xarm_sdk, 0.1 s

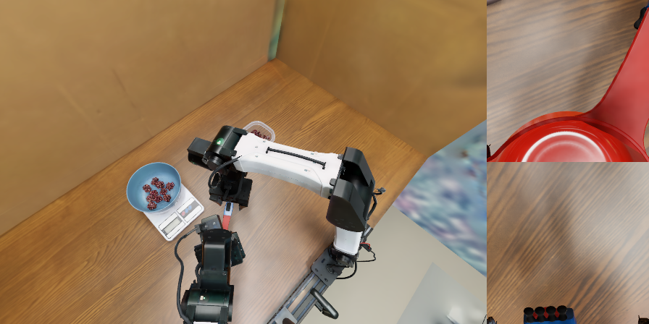R 314 -91 139, -16 17 -97, -82 -57 3, 52. L 260 -6 109, 44 -38 -81, -43 -88 18, 63. Camera 152 25 766, 33 -33 -88, -68 -73 1
right.set_servo_cartesian([314.0, -91.0, 139.2, 178.1, 13.2, -55.5])
right.set_gripper_position(492)
left.set_servo_cartesian([260.4, -5.9, 109.2, 167.2, -33.4, -18.7])
left.set_gripper_position(601)

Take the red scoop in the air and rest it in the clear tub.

right.set_servo_cartesian([312.0, -83.1, 129.7, 178.9, 13.0, -54.1])
right.set_gripper_position(488)
left.set_servo_cartesian([260.4, -5.8, 109.1, 167.2, -33.4, -18.7])
left.set_gripper_position(552)
